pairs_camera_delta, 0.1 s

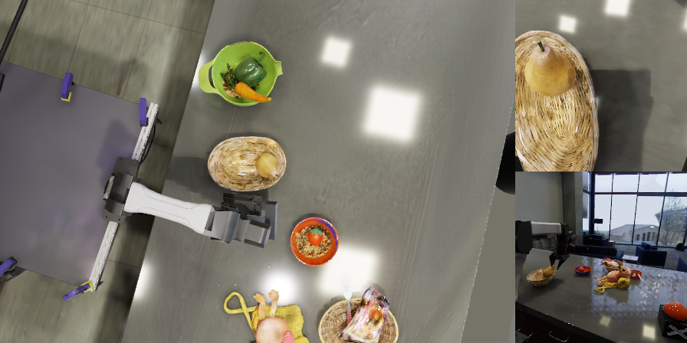R -66 82 1304, 24 -25 94, -2 97 26, 38. Camera 1439, 0 -10 -100

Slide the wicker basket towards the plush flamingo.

position x=-4 y=-10 z=+9 rotation rx=+1.1 ry=-2.2 rz=-1.9 grip=+1
